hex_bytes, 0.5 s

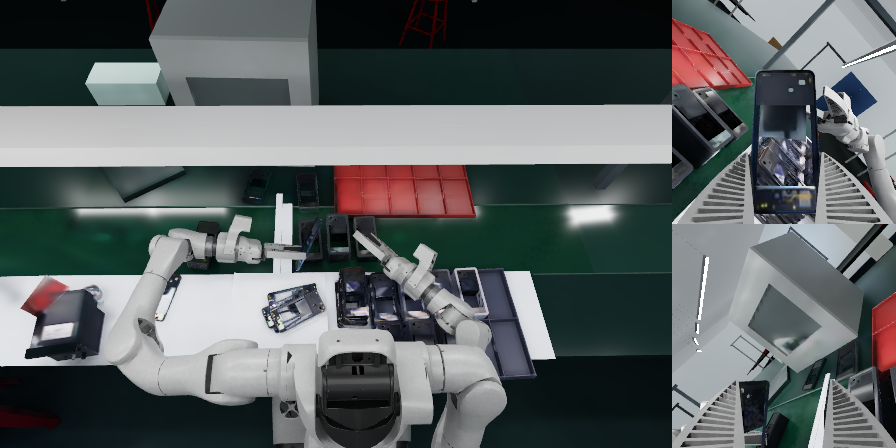R 99 1039 613, -68 4 73, 47 78 40, 91. L -98 1077 580, 97 24 5, 21 -72 -66, 74. Camera 1279, 1 85 53, 100 -1 0

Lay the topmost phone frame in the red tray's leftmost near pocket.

7616C9A35A467E3A0A3BF99A8899786F7ABB60F796
